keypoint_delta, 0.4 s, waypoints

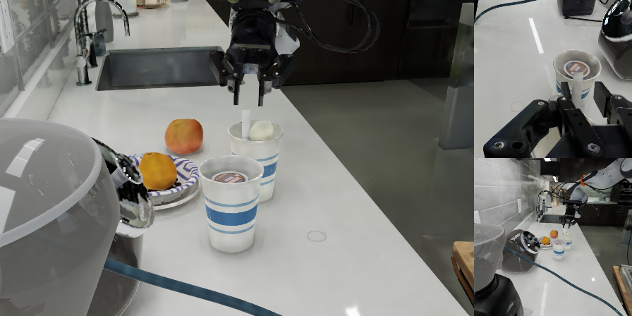R 18 236 749, -6 42 -90, -100 -3 6, 32. Camera 413, 0 41 91, 100 0 0

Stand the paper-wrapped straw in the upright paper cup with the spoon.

R505434540553502496447502504
